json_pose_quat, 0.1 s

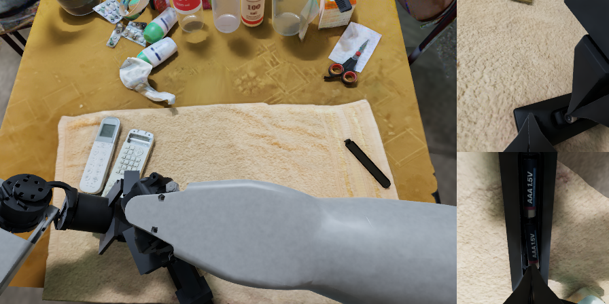R 373 166 44, -9 15 -99, -52 83 17, 0. L 409 193 27, -3 -78 -63, -92 -23 32, 0. Camera 338 41 584, 35 6 -93, 5 -100 -5
{"right": {"position": [0.373, 0.166, 0.044], "rotation": [0.024, 0.275, -0.957, -0.083], "gripper": 0.000}, "left": {"position": [0.409, 0.193, 0.027], "rotation": [0.365, 0.751, -0.501, 0.226], "gripper": 0.000}}

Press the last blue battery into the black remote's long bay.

{"right": {"position": [0.372, 0.166, 0.035], "rotation": [0.023, 0.275, -0.957, -0.083]}, "left": {"position": [0.406, 0.195, 0.016], "rotation": [0.359, 0.758, -0.499, 0.219]}}
